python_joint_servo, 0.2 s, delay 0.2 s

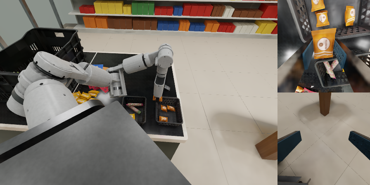R joints -98 76 100 -96 26 44 -15, 518 -413 -64, 73 3 -68, 4 -100 0, 94. L joints -130 -71 130 -97 -42 114 8, 459 392 108, 0 0 -100, -80 -60 0, 35. Torso joints 254. Base. Head 52 46. Camera 38 42 711, 43 55 -72, 79 -62 0
right.servo_j([-1.715, 1.324, 1.743, -1.679, 0.452, 0.772, -0.256])
right.gripper.move(0.094)
left.servo_j([-2.263, -1.240, 2.274, -1.698, -0.726, 1.994, 0.132])
left.gripper.move(0.035)
torso.move(0.254)
base.move(0.000, 0.000, 0.000)
head.move(0.906, 0.802)

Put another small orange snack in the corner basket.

left.servo_j([-2.299, -1.479, 2.377, -1.592, -0.625, 2.011, -0.124])
left.gripper.move(0.000)
base.move(0.000, 0.000, -0.001)
